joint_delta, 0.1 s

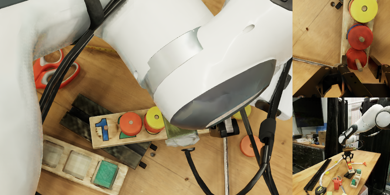R joints 7 32 -19 -96 10 119 23, 639 -111 48, -12 -1 -99, 62 78 -8, 35. Camera 461 -134 677, 20 17 -96, 64 -76 0

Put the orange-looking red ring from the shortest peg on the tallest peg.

R496513502513508498497487
